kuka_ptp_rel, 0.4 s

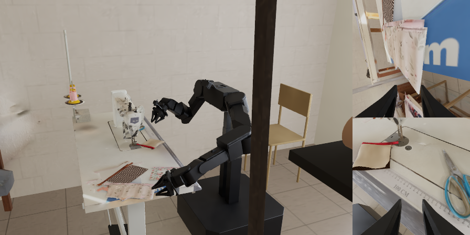R joints -7 41 3 -132 -52 -1 69, 480 -214 71, 69 45 -58, 55 -84 0, 30. L joints 70 -63 -85 55 -15 -10 30, 704 508 28, 81 -34 -49, -45 18 -87, 34. Torso joints 160. Base. Camera 1056 1640 805, -35 -87 -34, -93 37 0

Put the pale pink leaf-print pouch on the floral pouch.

R: GRIP(29.9)
L: PTP_REL {A1 0.00, A2 0.22, A3 -0.38, A4 -1.05, A5 0.00, A6 -0.02, A7 0.10}
L: GRIP(35.0)
